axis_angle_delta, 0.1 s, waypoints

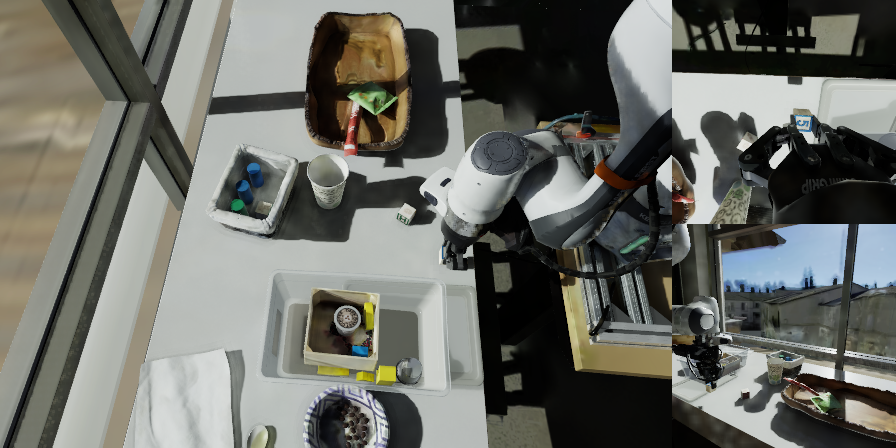R 362 104 64, -1 -1 -100, -3 100 -1, 30. Camera 560 485 904, 3 -46 -89, -100 -7 0

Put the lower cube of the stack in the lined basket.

position: 5.2 -2.0 5.9; rotation: 0.38 -0.71 0.59 0.9; gripper: 0.0
